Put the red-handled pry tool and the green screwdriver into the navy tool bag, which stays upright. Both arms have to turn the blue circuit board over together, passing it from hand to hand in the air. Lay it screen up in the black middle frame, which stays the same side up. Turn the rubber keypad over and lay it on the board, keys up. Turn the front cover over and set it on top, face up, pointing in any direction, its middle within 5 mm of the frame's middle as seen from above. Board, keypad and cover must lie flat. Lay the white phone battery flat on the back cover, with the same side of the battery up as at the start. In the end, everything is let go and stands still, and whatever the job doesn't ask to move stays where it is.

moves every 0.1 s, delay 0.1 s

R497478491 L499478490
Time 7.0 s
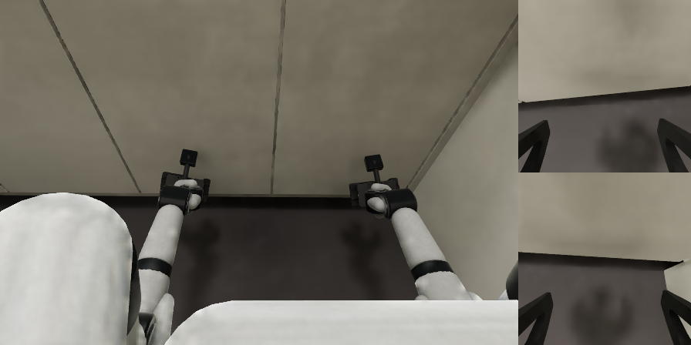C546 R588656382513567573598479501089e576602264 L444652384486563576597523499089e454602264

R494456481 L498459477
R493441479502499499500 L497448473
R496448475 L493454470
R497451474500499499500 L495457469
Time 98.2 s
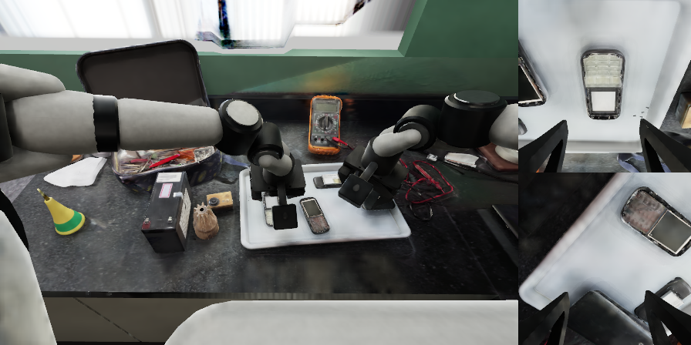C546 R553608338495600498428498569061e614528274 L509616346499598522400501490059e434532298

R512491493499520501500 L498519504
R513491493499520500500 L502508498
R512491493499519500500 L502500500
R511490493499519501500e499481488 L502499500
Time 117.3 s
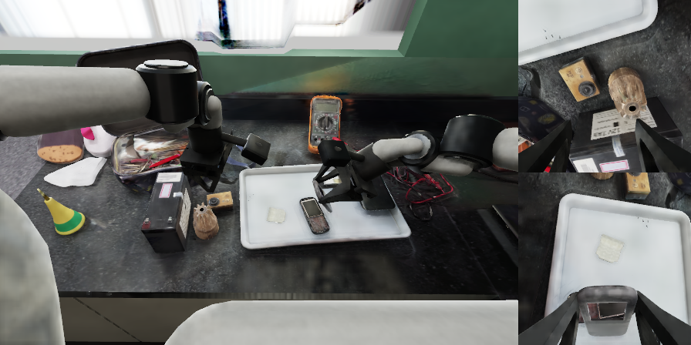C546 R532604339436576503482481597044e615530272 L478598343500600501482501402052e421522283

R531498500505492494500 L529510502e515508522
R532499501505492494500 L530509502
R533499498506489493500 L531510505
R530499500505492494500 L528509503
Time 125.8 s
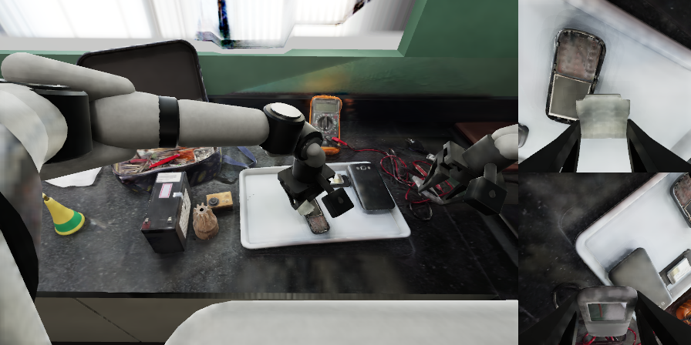C546 R585600334468595505417469547044e617517259 L525618344501600499411500454037e447536307

L515494500501518500500
L513498498500514500500
L511502499501510500500
L509508496501506500500
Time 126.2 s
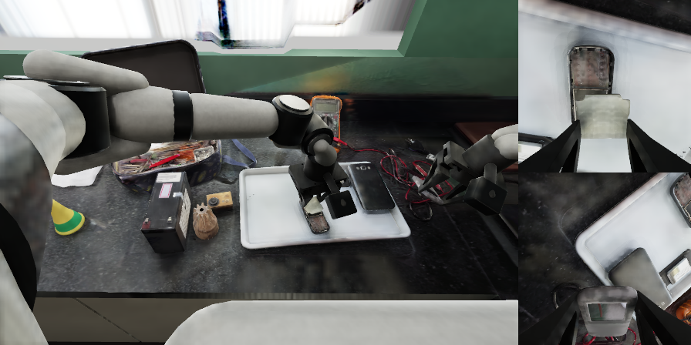C546 R585600334468595505417469547044e617517259 L530617344500600500404500472037e451537309

L508510495
L506510494
L503506496
L503504498
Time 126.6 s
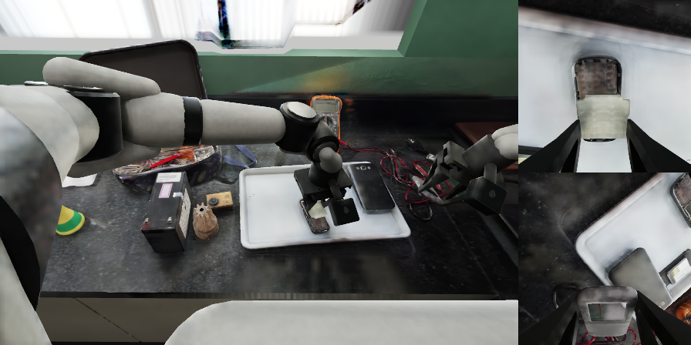C546 R585600334468595505417469547044e617517259 L532620342500600500403500475037e452538309

L503505498
L504507497
L504507497
L504507497
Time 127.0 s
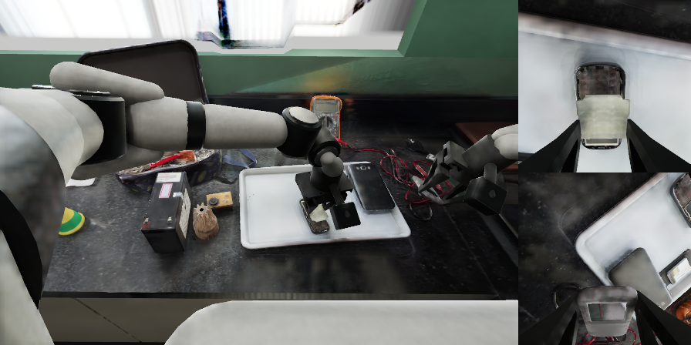C546 R585600334468595505417469547044e617517259 L533622341500600500403500475037e453539309

L504505498
L502502499
hold
hold
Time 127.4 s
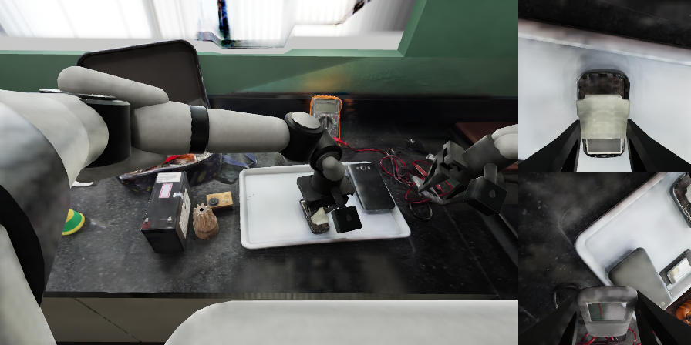C546 R585600334468595505417469547044e617517259 L534623341500600500403500475037e454540310

hold
L502502497
L502503494500499500500
L501504492
L503503491500499500500
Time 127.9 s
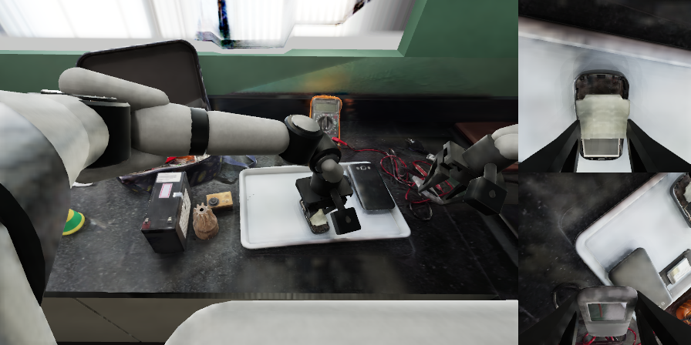C546 R585600334468595505417469547044e617517259 L533625340499600500404499473037e454541310

L503502494
L502503496
L503504497
L502504496
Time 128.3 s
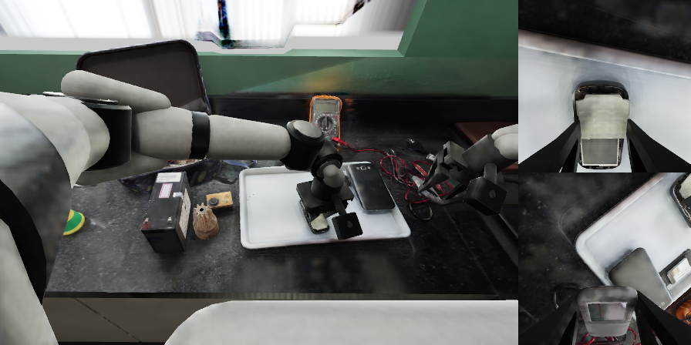C546 R585600334468595505417469547044e617517259 L533626339499600500404499472037e454541310

L502501497
hold
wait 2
L503499500
L504499500
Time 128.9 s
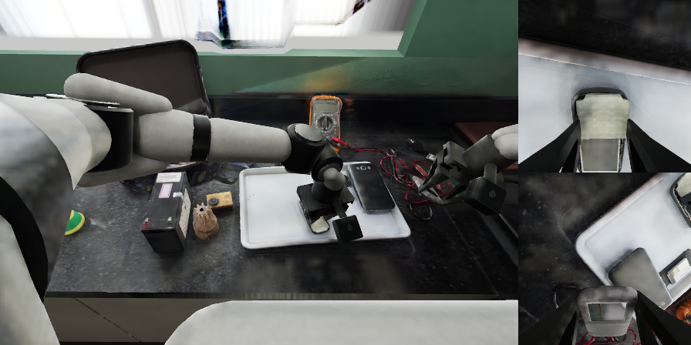C546 R585600334468595505417469547044e617517259 L534627338499600500404499472037e454542310

L504499500
L502499500
hold
hold
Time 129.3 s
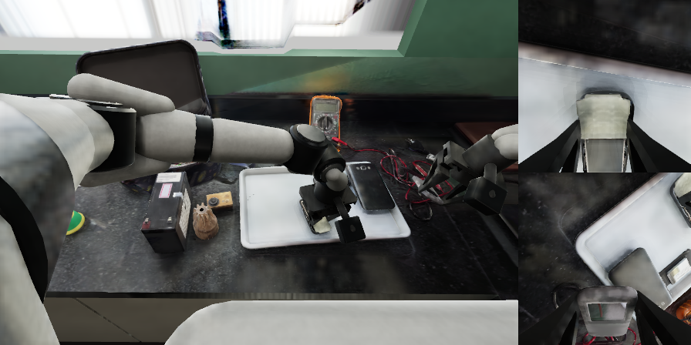C546 R585600334468595505417469547044e617517259 L535627338499600500404500473037e454542310

hold
L499499500
L498499501
L498500501
hold
hold
hold
L498499500
L497499501
L497499501
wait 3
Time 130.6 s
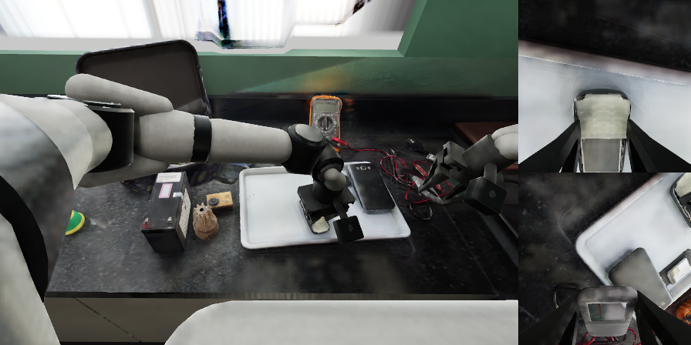C546 R585600334468595505417469547044e617517259 L534627338499600500404499472037e454542310

L500499500499500499514
L500499500499500499510
L500499501500500500505
hold
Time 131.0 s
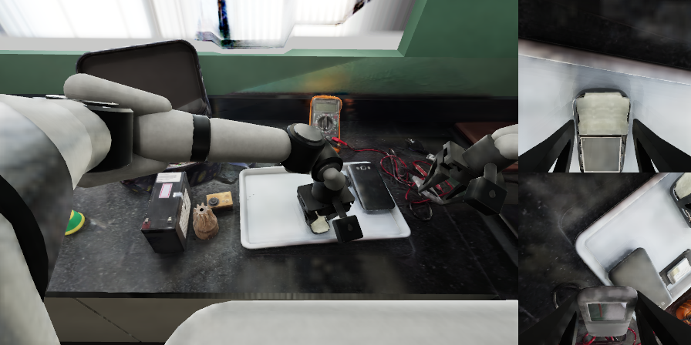C546 R585600334468595505417469547044e617517259 L534627338500600500404500473047e453541309

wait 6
L498485500
L496471500
L486466501
L475470501
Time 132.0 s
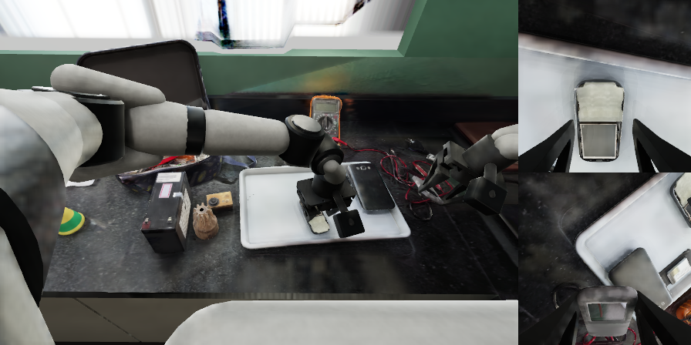C546 R585600334468595505417469547044e617517259 L533619338501600500404501473047e451538308

L473481500
L473482501
L472480499
L473479500
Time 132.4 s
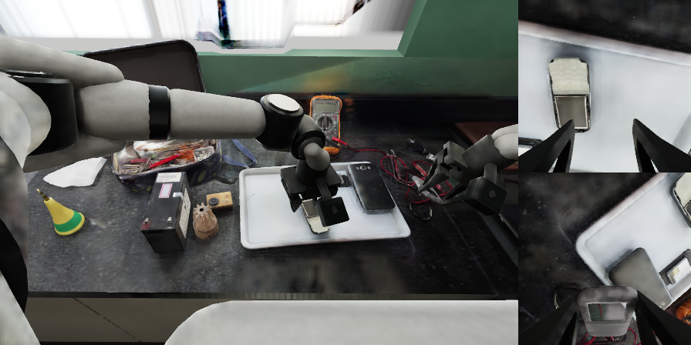C546 R585600334468595505417469547044e617517259 L522612338500600500404500473047e443531304

L470481502
L470480500
L473481500
R489503502503495497500 L471483501
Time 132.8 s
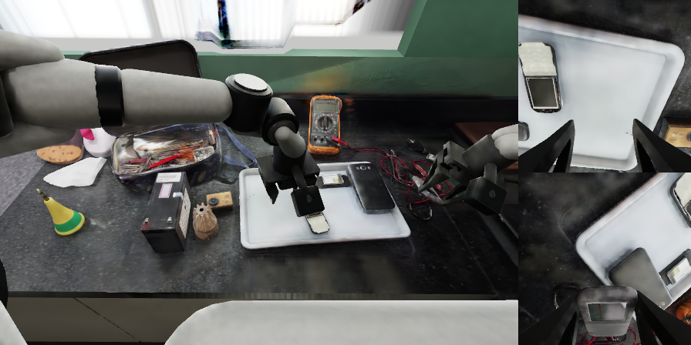C546 R585600334468595505417469547044e617517260 L510605339499600500404499472047e435524297

R477506503506490494500 L469484499
R472505503506489495500 L472487499
R468505504506489497500 L471488501
R470506505507488495500 L469489499
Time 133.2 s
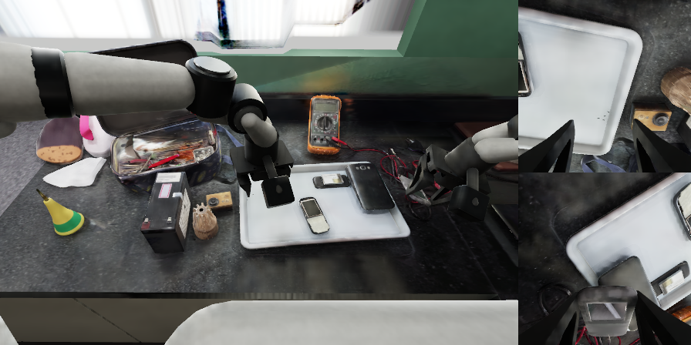C546 R578603336475597508410474535044e617518261 L498601338499600499404499473047e428519290

R470505503506489496500 L471490500
R470505504506489496500 L470492500
R472507505507488494500 L469493499
R470506503506489496500 L469494500
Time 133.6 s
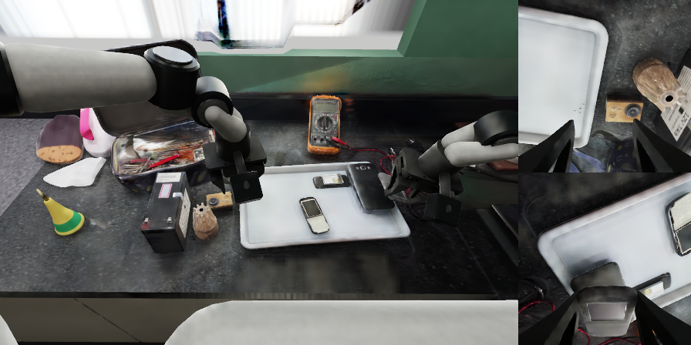C546 R568605338481597514404479518044e617522264 L485598337499600499404499473047e424516283

R470507502505489496500 L468493501
R470507503506488494500 L466493502
R470506503506489496500 L466494504
R465506503507487496500 L481496503
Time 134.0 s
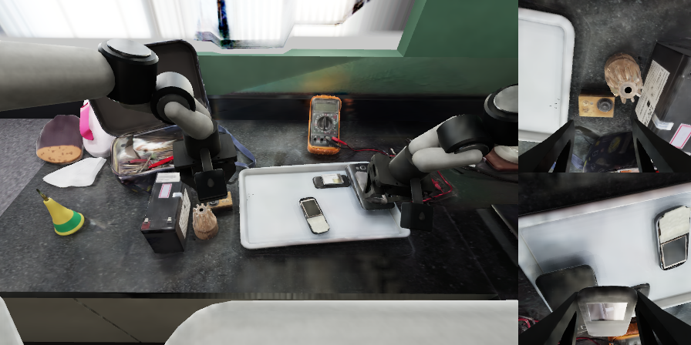C546 R557607339485597519401485502044e617528269 L473596337500600498404499473047e420514277

R464508504508486493500 L495498501
R470505501505490496500 L501498501
R469505501505490497500 L502498501
R471506505507488494500 L502498501
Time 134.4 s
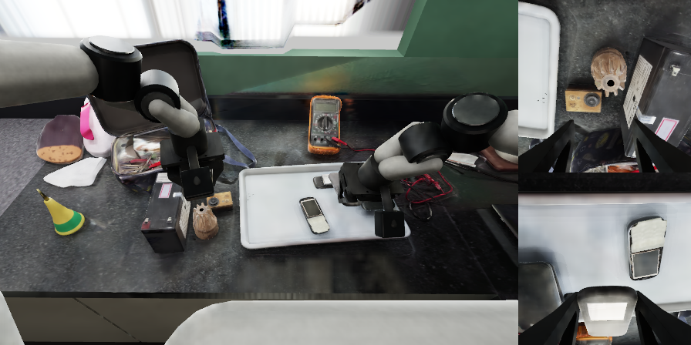C546 R548610341491596526401494487044e615535275 L471596337500600499404499472047e420513275

R472505500505490497500 L502498500
R477506497503492499500e493507511 L501499500
R483509498504493497500e493505510
R484505500503495499500
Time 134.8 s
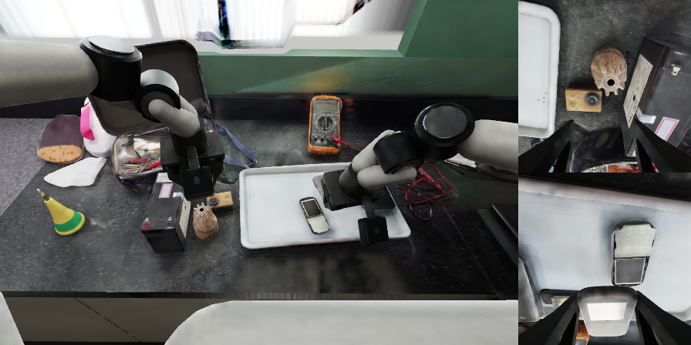C546 R539615339492596529403500474044e613539279 L471596338500600499404499472047e420513275

R490503501
R496507498
R495509496
R495507495
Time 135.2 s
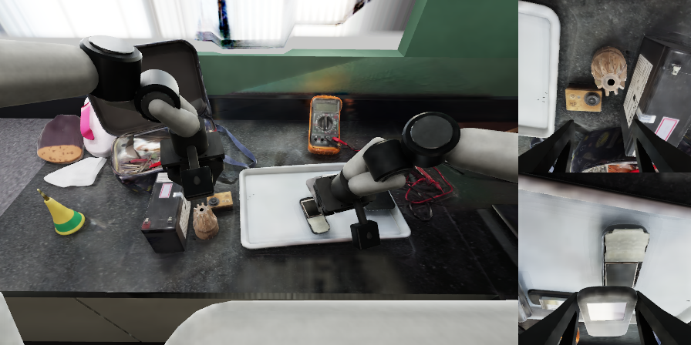C546 R538617339493595531404501474044e612541281 L471596338500600499404499472047e420513275

R494504497
R494503498e498497502
R494505495e498497502
R494503498
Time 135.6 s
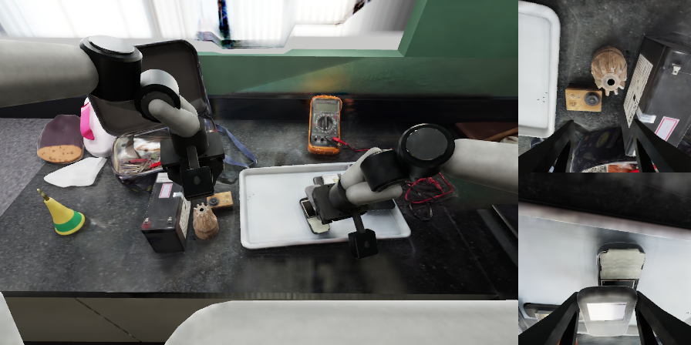C546 R537621336492595529404500473044e612542281 L471596338500600499404499472047e420513275

R497502502
R496502500
R496501500
R496500500
